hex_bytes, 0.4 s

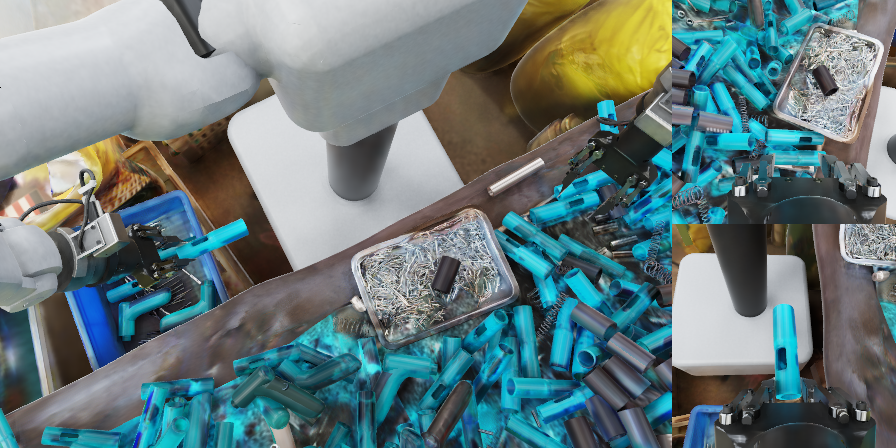R -240 873 98, 41 90 15, 44 -6 -89, 28. L 346 766 157, -20 91 -38, -70 14 70, 49. Camera 973, 0 99 16, 100 0 0

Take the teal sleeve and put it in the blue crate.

396646A5A8167D786DFFF7EB7FE8078007EA8056F3
